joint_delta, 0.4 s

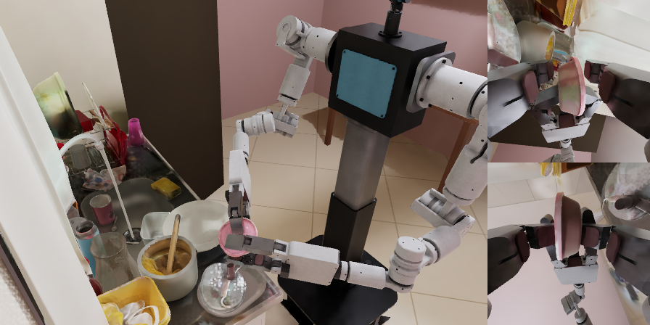R joints 121 -97 49 85 32 -39 -94, 650 122 198, 54 80 -27, -33 -9 -94, 5. L joints -88 -97 90 -103 -78 48 -29, 683 124 193, 69 -72 4, 17 22 96, 75. Torso joints 349. Base. Camera 1033 710 945, -46 -68 -56, -83 56 0

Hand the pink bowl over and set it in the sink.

R504510486503498509519499 L419630425639324666678526 B500500500
